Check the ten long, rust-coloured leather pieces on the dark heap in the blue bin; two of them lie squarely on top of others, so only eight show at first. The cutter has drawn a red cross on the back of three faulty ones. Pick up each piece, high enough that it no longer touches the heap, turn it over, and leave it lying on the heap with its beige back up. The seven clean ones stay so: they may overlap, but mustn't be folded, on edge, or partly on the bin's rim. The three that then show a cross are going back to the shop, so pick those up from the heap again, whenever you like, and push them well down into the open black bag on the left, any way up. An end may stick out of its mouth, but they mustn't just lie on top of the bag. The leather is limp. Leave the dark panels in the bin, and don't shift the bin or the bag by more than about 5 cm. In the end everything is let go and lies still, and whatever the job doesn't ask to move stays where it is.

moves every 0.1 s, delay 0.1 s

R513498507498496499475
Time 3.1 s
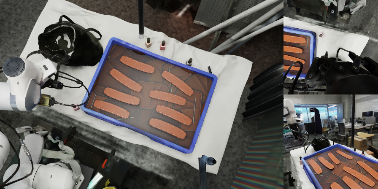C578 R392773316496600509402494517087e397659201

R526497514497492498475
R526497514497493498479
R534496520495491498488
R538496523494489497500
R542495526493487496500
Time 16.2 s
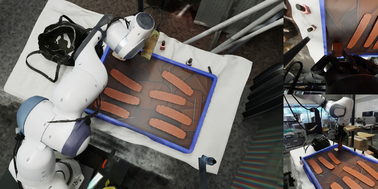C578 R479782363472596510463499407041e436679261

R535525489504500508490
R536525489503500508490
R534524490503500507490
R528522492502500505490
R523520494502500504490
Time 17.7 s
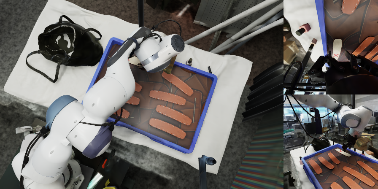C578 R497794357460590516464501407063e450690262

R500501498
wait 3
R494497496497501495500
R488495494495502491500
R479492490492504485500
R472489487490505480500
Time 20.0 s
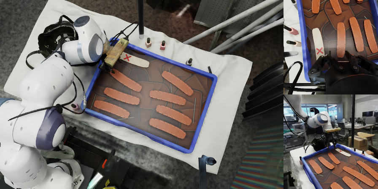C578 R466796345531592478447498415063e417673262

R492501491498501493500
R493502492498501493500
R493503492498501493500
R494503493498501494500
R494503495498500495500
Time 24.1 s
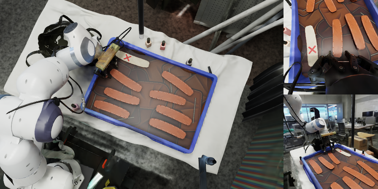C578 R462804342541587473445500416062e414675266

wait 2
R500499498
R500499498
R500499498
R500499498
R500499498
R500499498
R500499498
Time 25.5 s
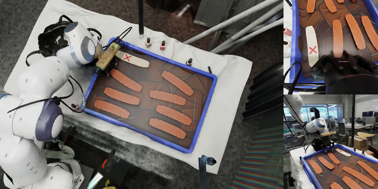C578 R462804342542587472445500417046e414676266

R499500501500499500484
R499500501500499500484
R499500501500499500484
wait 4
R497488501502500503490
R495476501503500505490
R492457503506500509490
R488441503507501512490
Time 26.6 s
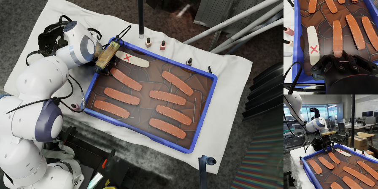C578 R462803343542587473446500416042e414676266

R487430501509501515490
R486426499509501516490
R485427500510501517490
R484430501510501518490
R485437507510496518490
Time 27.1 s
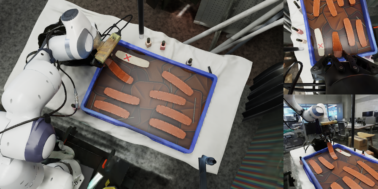C578 R458778347527595484446501416042e413667252

R488444512509492518490
R492458515507489516490
R495469516505487513490
R497481515504488510490
R497487513503490509490
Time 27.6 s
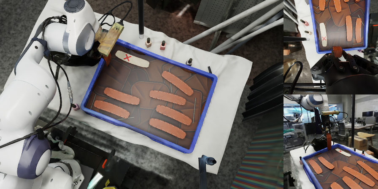C578 R455759352511599496456501410042e412663244

R498492510502493507490
R499495509501495506490
R499498507501497505490
R499500506500499504490
R499501504500500504490
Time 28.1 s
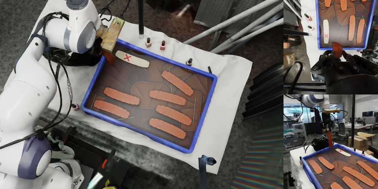C578 R455756354507600499464501407042e412663244

R499501504500500504490
R499501503500501504490
R500501503500501504490
R500501503
R501501502
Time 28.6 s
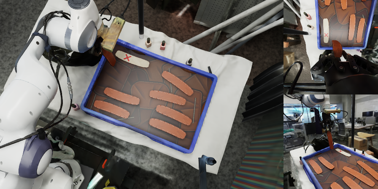C578 R455756354505600498464500407042e413664245

hold
hold
hold
R502511499502500503490
R505523497503500507490
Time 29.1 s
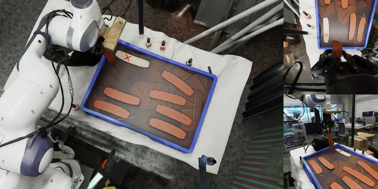C578 R455757355503600498463499407042e414664246

R513535494505500510490
R522544491506500511490
R525544490506500510490
R530540487506500509490
R533535486506500508490
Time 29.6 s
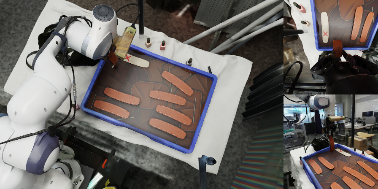C578 R460768353489599502464498407042e418666249

R533530486506501508490
R536527485506501508490
R537526484505501508490
R537525485505500507490
R539524486505500507490
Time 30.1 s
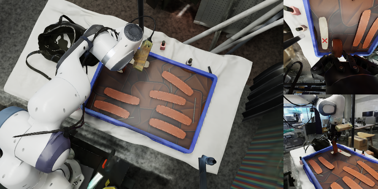C578 R472778348476597508464499407042e425669251

R540524487504500508490
R538523487504500508490
R539524487503500507490
R539526486503500507490
R537525487502500506490
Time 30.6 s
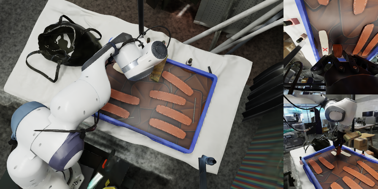C578 R486787342466593514463501407042e434674254

R531522490501500505490
R526519492501499504490
R516514496
R508509498
R503505499499500500521
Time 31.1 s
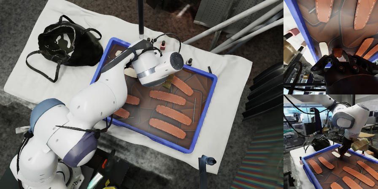C578 R496794339460590516464501407042e442680257

R501502499499500499521
R500500499499500499521
R500500499499500499512
R500501498
R499501498
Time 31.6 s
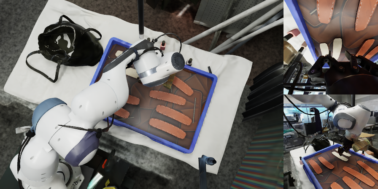C578 R497794339460590517464501407063e443681257

R499501498
R500501498
R500501497
R500501497
R500501498
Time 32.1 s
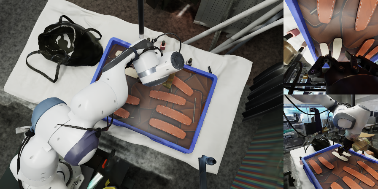C578 R497794339460590516464501407063e442681257

R500501498
R505499498497502496500
R511496499495503492500
R518494499491505486500
R524491502490506481500
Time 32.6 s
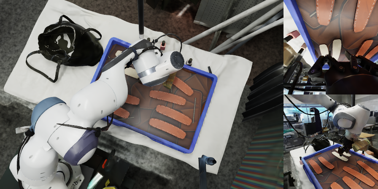C578 R498795338463592514463499407063e442681258

R527489503489507478500
R528488504489507477500
R529490502489507477500
R530492502489507478500
R531495502489507478500
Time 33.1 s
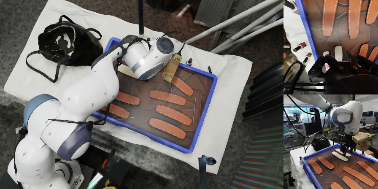C578 R506793338485599503457496410063e437680261

R532496503490508478500
R533500505490508477500
R534504506490507477500
R534509507490507478500
R533511508490506479500
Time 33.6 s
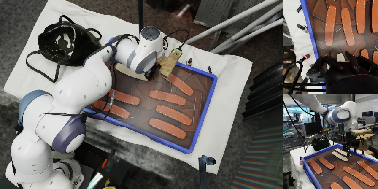C578 R516792337513598486448495415063e432681265

R528510509493505483500
R526509509494504485500
R523507509496503487500
R522506508496503488500
R518505508498502490500
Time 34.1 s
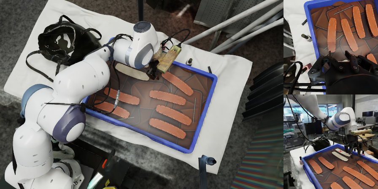C578 R523795337529593475443496418063e431686272

R517505508498502491500
R516505508498502491500
R515504507498502492500
R513504507498502493500
R512504507498501493500
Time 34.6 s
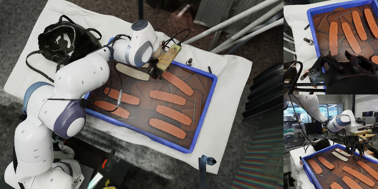C578 R527796338535589471440498420063e430690275

R510503506499501495500
R508502505499501496500
R506501505500501497500
R506500504500501497500
R505500504
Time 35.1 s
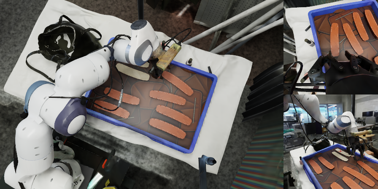C578 R528797338538588470440498420063e430691277

R505500504
R504501503
R503501503
R501501502
hold
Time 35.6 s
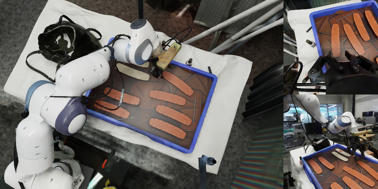C578 R529797339540587470439500420063e430692277

hold
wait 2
R499506499
R499510498
R499514498
R499514499
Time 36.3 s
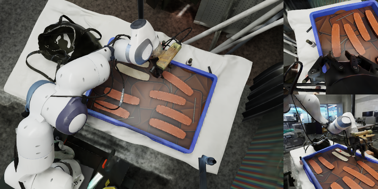C578 R530798339540586469439500421063e430693278

R500514500
R500513502
R501512503
R501509503
R501508503
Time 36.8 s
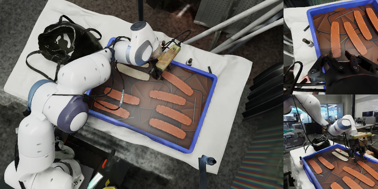C578 R529802338539586468439498421063e431695279

R501507503
R501506503
R501505503
R501504503
R501504503
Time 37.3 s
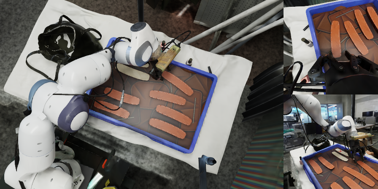C578 R529803338540586468439498421063e431695279

R501503502
R501503500
R500501499
hold
hold
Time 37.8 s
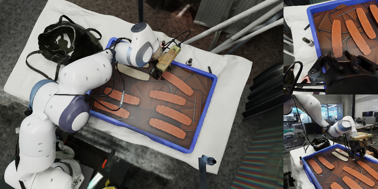C578 R530804339540587470439500421063e432696279

R498500499
R498500499
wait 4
R499498500500500500463
R499498500500500500463
R499498500500500500466
R499499499500500500476
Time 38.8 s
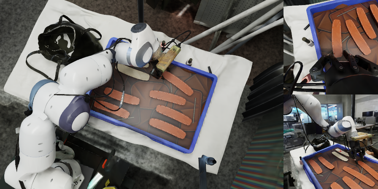C578 R530804339540587470439500420046e432695279

R499500499500500500484
R499500499500500500484
R499500499500500500484
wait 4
R499488500500500502490
R499475501501500503490
R498455502503500505490
R497438502504500507490
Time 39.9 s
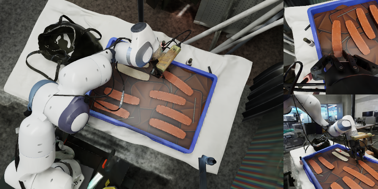C578 R530802340540587471439501421042e431694278

R494428503505500510490
R492425505506500512490
R489426508507500513490
R488428510507499513490
R480435514509497515490
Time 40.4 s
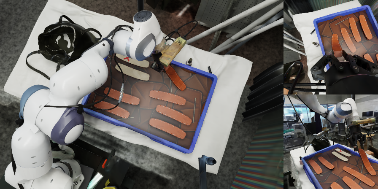C578 R528777340532592476438501421042e430684270

R473441518510496516490
R466457521509490515490
R464471521507486513490
R467484518505486511490
R470493514503486509490
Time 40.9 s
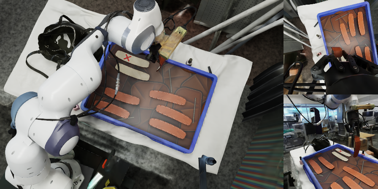C578 R518758346520597488444502417042e429677262

R474497509502488508490
R478497507502489507490
R483496505502491506490
R486496505502492505490
R488496504502493505490
